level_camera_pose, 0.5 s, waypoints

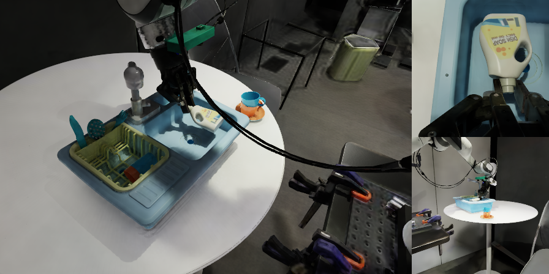R -7 417 550, 40 88 -27, -54 -1 -84, 18. Camera 524, 6 69 72, 100 -9 0
R498604388540588473446499416018

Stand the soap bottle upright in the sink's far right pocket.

R492574393487599509444500417000
